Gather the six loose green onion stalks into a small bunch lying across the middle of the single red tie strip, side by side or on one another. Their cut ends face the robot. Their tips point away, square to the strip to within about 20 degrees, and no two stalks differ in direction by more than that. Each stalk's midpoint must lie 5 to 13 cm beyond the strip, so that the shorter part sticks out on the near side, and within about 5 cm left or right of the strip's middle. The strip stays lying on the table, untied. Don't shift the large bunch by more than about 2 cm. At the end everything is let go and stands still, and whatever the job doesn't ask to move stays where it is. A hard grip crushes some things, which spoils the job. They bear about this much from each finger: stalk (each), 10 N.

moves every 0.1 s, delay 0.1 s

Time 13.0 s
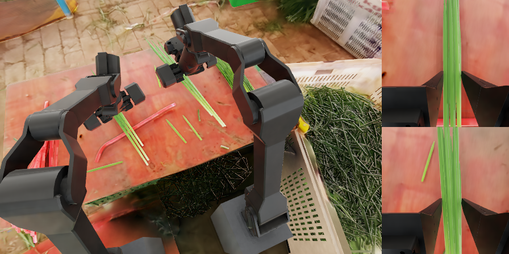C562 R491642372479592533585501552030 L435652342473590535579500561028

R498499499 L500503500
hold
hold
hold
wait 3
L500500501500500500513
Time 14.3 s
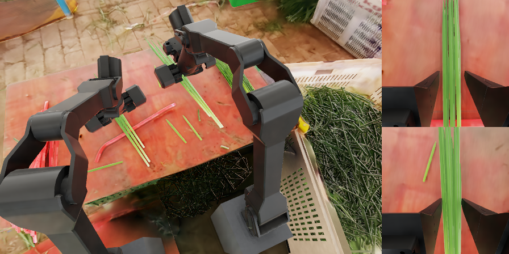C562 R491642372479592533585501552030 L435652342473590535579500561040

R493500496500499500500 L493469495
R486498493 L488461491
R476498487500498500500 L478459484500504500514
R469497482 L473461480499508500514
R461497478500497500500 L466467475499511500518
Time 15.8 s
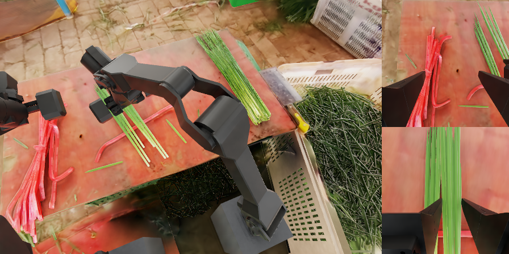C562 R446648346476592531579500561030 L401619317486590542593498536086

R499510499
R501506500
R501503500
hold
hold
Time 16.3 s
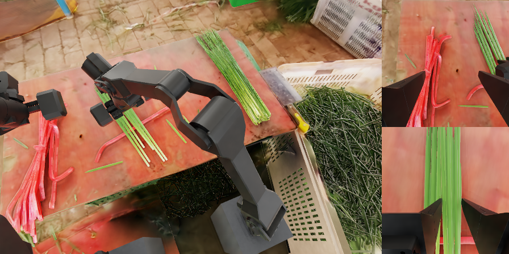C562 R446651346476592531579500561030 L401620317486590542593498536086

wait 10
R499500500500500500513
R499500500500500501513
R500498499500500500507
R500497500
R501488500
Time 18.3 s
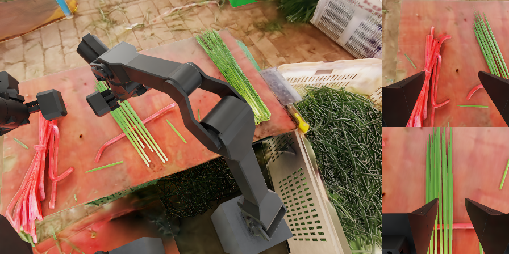C562 R450635347477592533581500558053 L401620317487590542593498536086

R535464511503515502524
R538469513504516502513
R538478513503513501516
R535484512502510501506
R526491509501506501505
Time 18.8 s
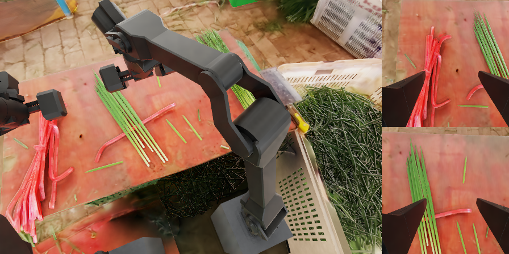C562 R466621353483589541592500539083 L401620317487590542593497536086

R519495506500504501500
R509498503
R503499501
hold
hold
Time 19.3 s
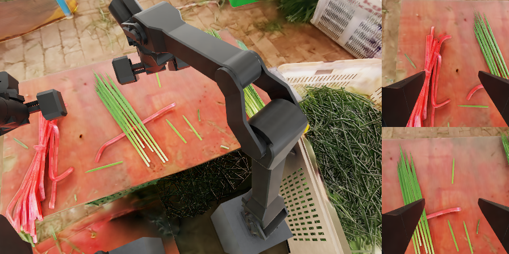C562 R472619355484589543594500534086 L401620317487590542593497536086

hold
hold
hold
hold
hold
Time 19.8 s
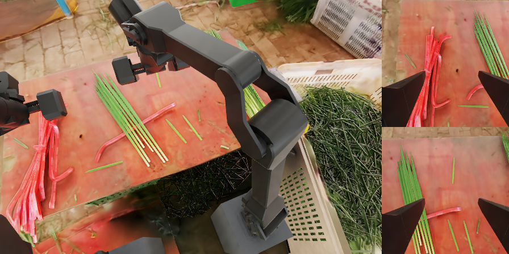C562 R472619355484589543594500534086 L401620317487590542593498536086

hold
hold
hold
hold
hold
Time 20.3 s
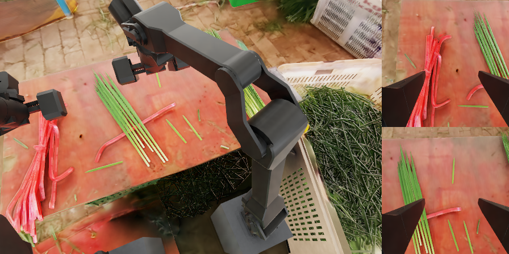C562 R472619355484589543594500534086 L401620317487590542593498536086

done
